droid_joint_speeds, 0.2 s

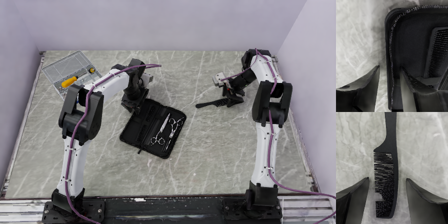R joints -5 147 127 -84 -33 -111, 455 -278 18, -14 56 -81, 98 22 -1, 54. L joints -24 129 99 -49 3 0, 402 118 18, 16 -13 -98, -41 -91 6, 30. Camera -167 25 960, 51 -4 -86, -2 -100 4

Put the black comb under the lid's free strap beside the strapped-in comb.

[0.01, -0.02, -0.01, -0.01, 0.04, -0.02, 0.42, 0.00, 0.01, 0.03, -0.03, -0.02, 0.01, 0.71]
